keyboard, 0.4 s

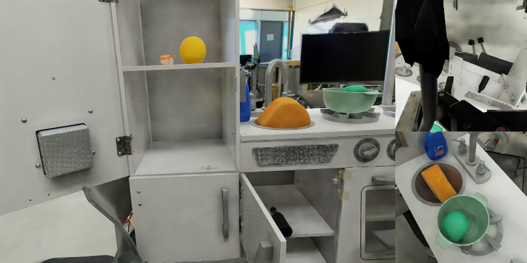R 346 -42 373, 3 100 5, -92 5 -39, 88. Camera 422, -1 25 97, 100 5 0

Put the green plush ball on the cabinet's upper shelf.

> d6 f15 w50 k1 e5 j1 x5
